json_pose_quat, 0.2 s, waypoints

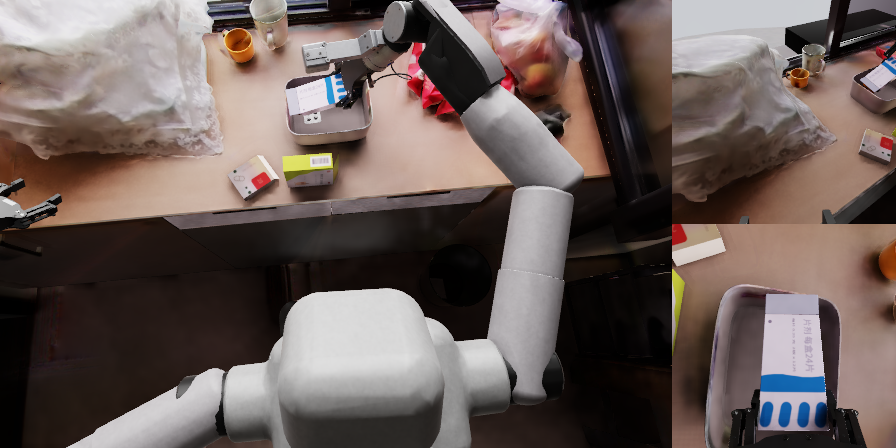R 589 -24 110, 15 42 -89, 98 8 20, 58. L 365 527 223, 70 -40 -59, -49 -87 1, 70. Camera 75 34 906, 26 -3 -97, -10 -99 0
{"right": {"position": [0.589, -0.024, 0.110], "rotation": [0.084, -0.645, -0.729, -0.215], "gripper": 0.058}, "left": {"position": [0.365, 0.527, 0.223], "rotation": [0.121, 0.864, -0.224, 0.434], "gripper": 0.070}}

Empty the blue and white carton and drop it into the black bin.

{"right": {"position": [0.585, -0.036, 0.124], "rotation": [0.022, -0.632, -0.751, -0.191], "gripper": 0.056}}
